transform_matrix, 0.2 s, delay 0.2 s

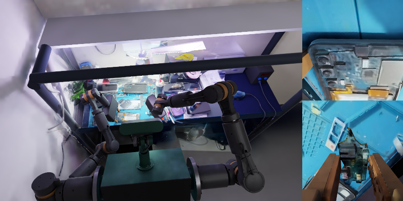R 443 -57 63, 22 19 -96, -84 -46 -28, 18. L 468 172 17, -5 -26 -97, 98 -18 0, 71. Camera -122 -24 1111, 53 -3 -85, -9 -100 -2
right matrix: 0.491 -0.844 0.216 0.443 -0.869 -0.457 0.187 -0.057 -0.059 -0.280 -0.958 0.063; gripper: 0.018
left matrix: 0.178 0.983 -0.046 0.468 0.949 -0.184 -0.257 0.172 -0.261 0.002 -0.965 0.017; gripper: 0.071

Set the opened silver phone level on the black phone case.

right matrix: 0.491 -0.843 0.218 0.445 -0.869 -0.458 0.188 -0.056 -0.059 -0.282 -0.958 0.064; gripper: 0.014
left matrix: 0.179 0.983 -0.048 0.477 0.948 -0.186 -0.257 0.171 -0.262 0.000 -0.965 0.058; gripper: 0.030
